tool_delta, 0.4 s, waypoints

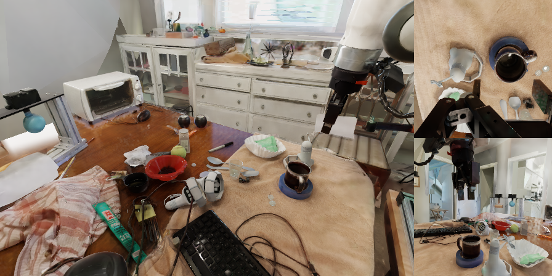R 345 284 536, -1 100 9, -59 7 -81, 61. Camera 528, -1 51 86, 100 1 0

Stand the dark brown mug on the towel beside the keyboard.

R447509592486506420471
